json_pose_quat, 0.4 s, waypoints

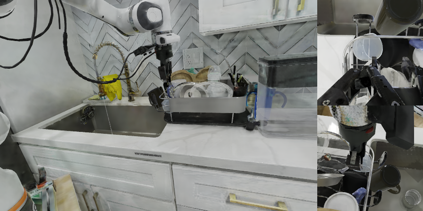R 623 77 418, 6 4 -100, 81 59 7, 43. Camera 185 -481 566, 52 78 -33, 80 -59 -12
{"arm": {"position": [0.623, 0.077, 0.418], "rotation": [0.017, 0.454, 0.890, 0.028], "gripper": 0.043}}

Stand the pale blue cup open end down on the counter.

{"arm": {"position": [0.636, 0.080, 0.353], "rotation": [0.004, 0.458, 0.889, 0.009]}}
